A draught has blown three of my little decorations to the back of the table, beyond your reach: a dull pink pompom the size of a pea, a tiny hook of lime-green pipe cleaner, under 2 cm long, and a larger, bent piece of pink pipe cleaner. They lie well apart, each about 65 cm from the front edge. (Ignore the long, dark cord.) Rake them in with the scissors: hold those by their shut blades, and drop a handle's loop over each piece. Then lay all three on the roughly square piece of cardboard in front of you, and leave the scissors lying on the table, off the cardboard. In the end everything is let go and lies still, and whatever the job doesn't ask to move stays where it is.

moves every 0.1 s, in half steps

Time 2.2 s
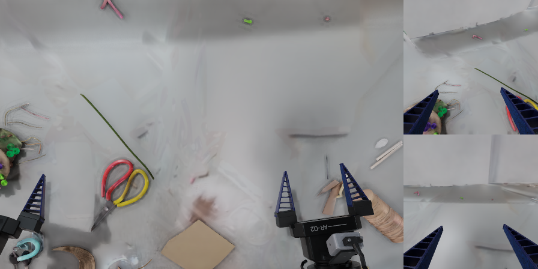C596 R554650217488527595599499513104e574639086 L419648219523556580596498473104e407637106

L516522473500506500460
L533544443500514500460
L547568416498520500465
L554574405498522502483
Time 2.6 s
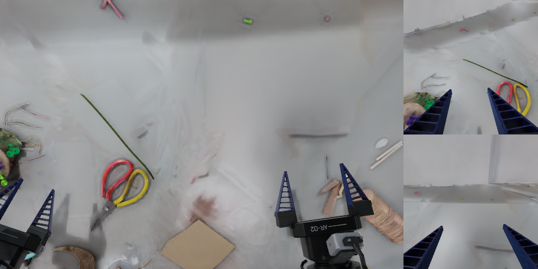C596 R554650217488527595599499513104e574639086 L427658207532556577592500462058e411638093

L558580399496522500493
L560578401498522500500
L556580399498522500500
L558578399496522500500e505456415
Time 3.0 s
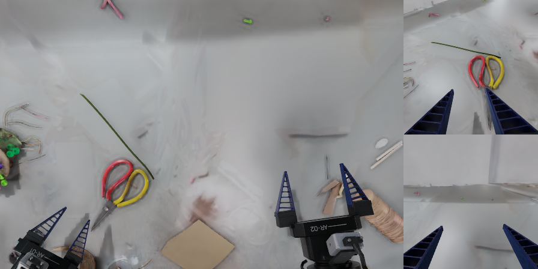C596 R554650217488527595599499513104e574639086 L439674187544556570584501446054e417634075

L538576427496514500500e487460445
L524572454496508498500
L510542479
L503514494e492494497
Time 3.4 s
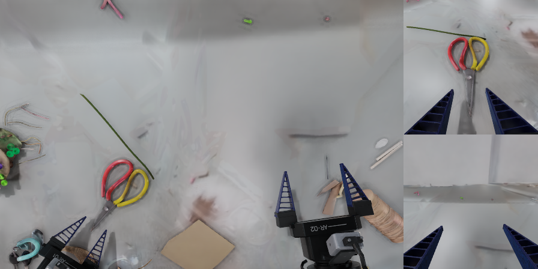C596 R554650217488527595599499513104e574639086 L443685179548557566581500442054e416630068

Le490494499
hold
hold
hold
L500504496
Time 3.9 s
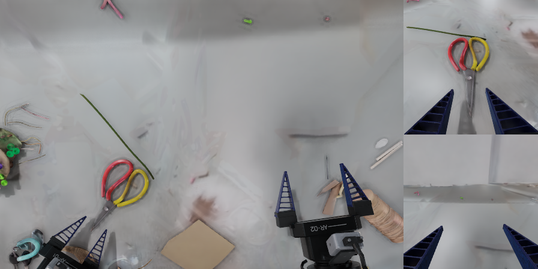C596 R554650217488527595599499513104e574639086 L443685179548557566581500442054e414629068

L500510496
L498512496e470484500
L498508498e460480503
L498510494
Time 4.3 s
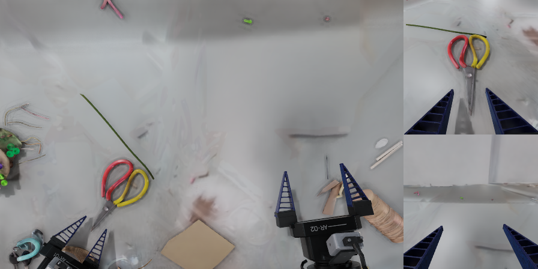C596 R554650217488527595599499513104e574639086 L443687178548557567581500442054e410627069

L500512496500502500500
L498512496
L498508498e464480507
L498508500e457478512
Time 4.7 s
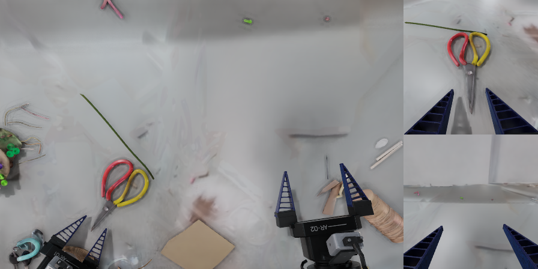C596 R554650217488527595599499513104e574639086 L442689178548557567581500441054e407625069

L502512496
L502512498
L500506502e475488512
L500506504e467484515
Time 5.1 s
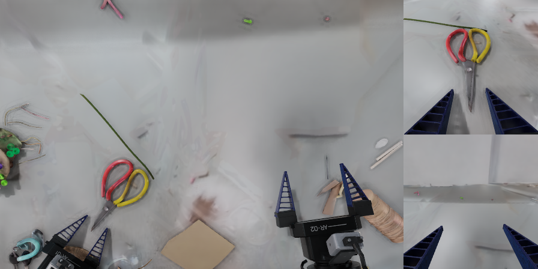C596 R554650217488527595599499513104e574639086 L442691177548557566581500441054e403623071

L502508500
L502510500
L500510502
L500508502e471486518
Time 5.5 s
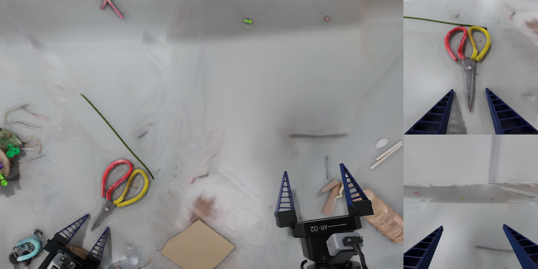C596 R554650217488527595599499513104e574639086 L442692178548557567581500441054e401622072

L500500500
L500500500500500500500
hold
hold
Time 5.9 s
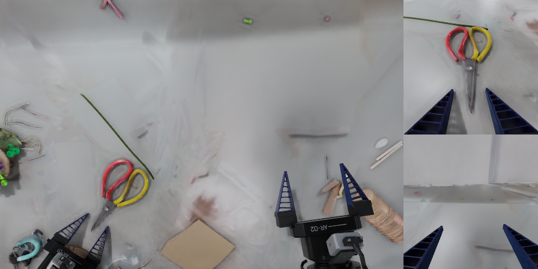C596 R554650217488527595599499513104e574639086 L442692178548557567581499442054e397620074

L502500500500500502460
L502500500500500502460
L502502498500500502460e490494505
L500502498500500502479e488492505
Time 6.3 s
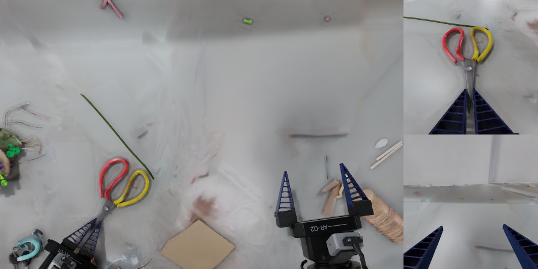C596 R554650217488527595599499513104e574639086 L442692178547557567582500442012e397620074

L500500498498502500489
L502500498498500500489
L500500500500500502489
hold
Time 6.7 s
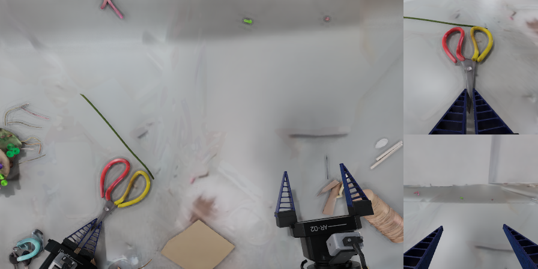C596 R554650217488527595599499513104e574639086 L443692178548557567581500442012e397620074

hold
hold
hold
hold
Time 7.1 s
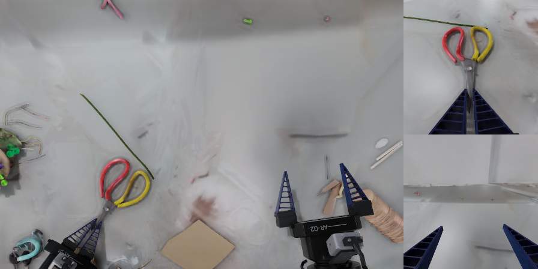C596 R554650217488527595599499513104e574639086 L442692178548557567581500442012e397619074

L500466502
L500430502
L506424552500494502490
L512442593496488502490
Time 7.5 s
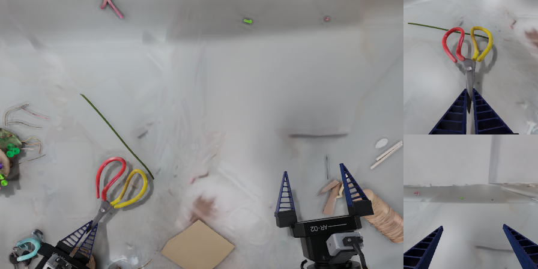C596 R554650217488527595599499513104e574639086 L443683182544561565583499445012e399622076

L519454631498484502490
L519472639494482504490
L526480640494482502490
L527482638494482502490
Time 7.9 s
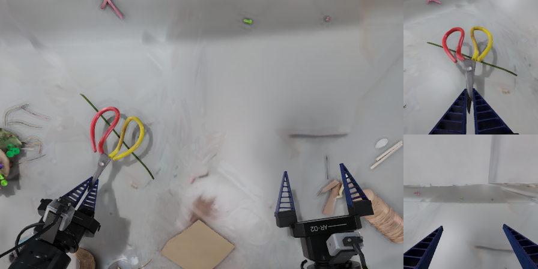C596 R554650217488527595599499513104e574639086 L446679210533567567590499457012e408637101

L525484636492482503490
L525484636492482503490
L525484636492482503490
L527486634490484503490
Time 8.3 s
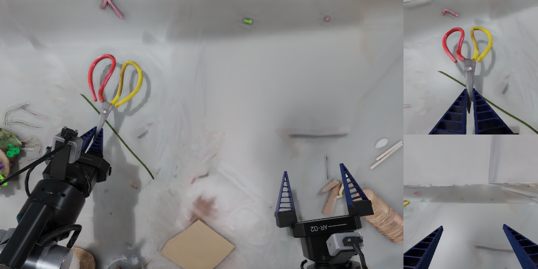C596 R554650217488527595599499513104e574639086 L450677237521572566596499471012e419637131

L525486632490482503490
L525488632490482505490
L521490609492486503490
L519488587494488502490
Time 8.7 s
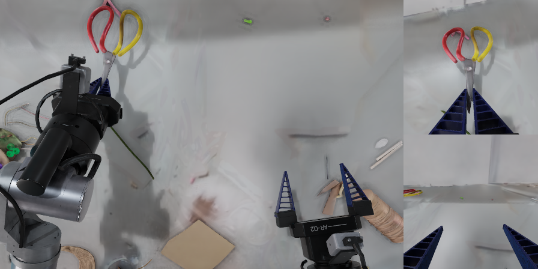C596 R554650217488527595599499513104e574639086 L453676262511577563598500483012e431626155

L508494544496494500490
L507492513
hold
L502496504
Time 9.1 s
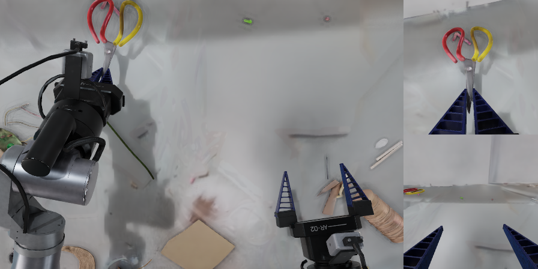C596 R554650217488527595599499513104e574639086 L454676265510578562599500484012e434621159

L502494504
L502494504
L504494504
L502496504
L502496502
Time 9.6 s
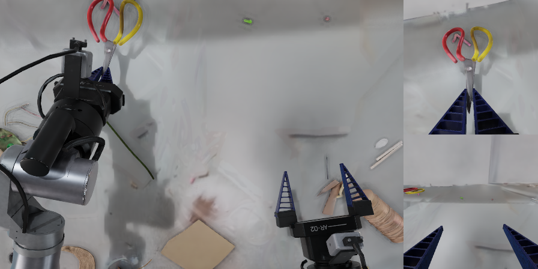C596 R554650217488527595599499513104e574639086 L454675265510578562599500484012e434621160

hold
hold
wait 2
L506516520
L509532541
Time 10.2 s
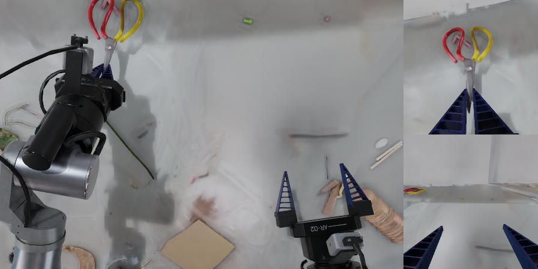C596 R554650217488527595599499513104e574639086 L455678268510577562599500484012e436619161

L511536531
L503540510
L503528482
L505508463
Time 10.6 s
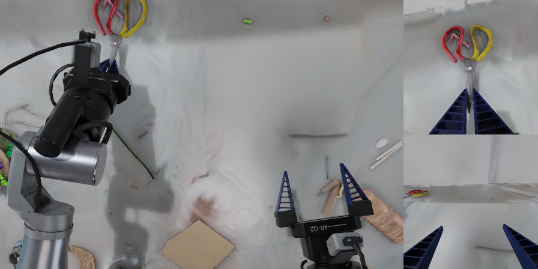C596 R554650217488527595599499513104e574639086 L456683269510578562599499484012e438617162

L507506439
L510504423
L511504415e450558432
L511502415e451546436
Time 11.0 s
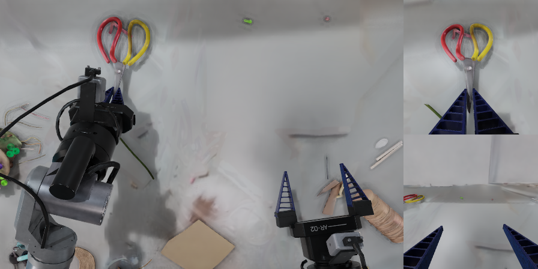C596 R554650217488527595599499513104e574639086 L457684253510578562599499485012e431630149

L513502415
L515500414
L511500415
L511502415
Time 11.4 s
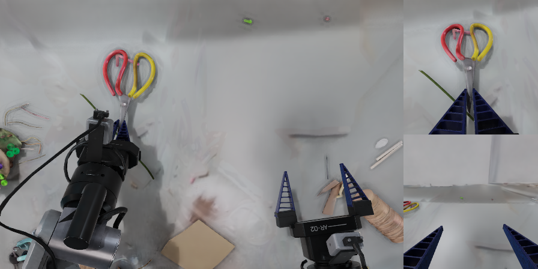C596 R554650217488527595599499513104e574639086 L460684235510578562599500484012e425638136

L511502415
L513502415e473516440
L510502429e474508454
L510502445
